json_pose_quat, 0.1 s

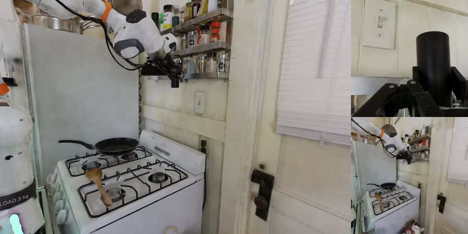R 631 32 510, 79 34 -52, -39 92 0, 38. Camera 76 -645 464, 63 75 -17, 77 -64 3
{"arm": {"position": [0.631, 0.032, 0.510], "rotation": [0.482, -0.174, 0.853, 0.099], "gripper": 0.038}}

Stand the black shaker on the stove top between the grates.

{"arm": {"position": [0.606, 0.075, 0.432], "rotation": [0.457, -0.287, 0.827, 0.157], "gripper": 0.000}}
